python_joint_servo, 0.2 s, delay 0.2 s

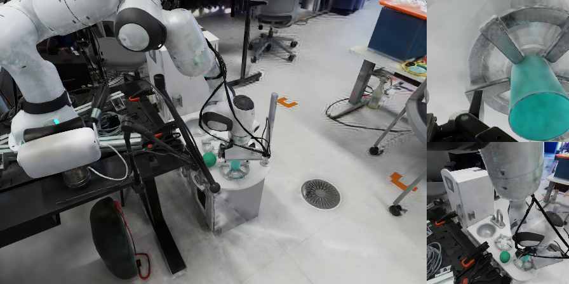R joints -26 71 7 -90 14 161 -104, 588 -180 61, 8 19 -98, -92 40 0, 87. Camera 140 -883 886, 33 68 -66, 90 -44 0
arm.servo_j([-0.460, 1.235, 0.126, -1.579, 0.252, 2.813, -1.814])
arm.gripper.move(0.087)

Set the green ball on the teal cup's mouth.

arm.servo_j([-0.475, 1.090, 0.128, -1.720, 0.259, 2.806, -1.804])
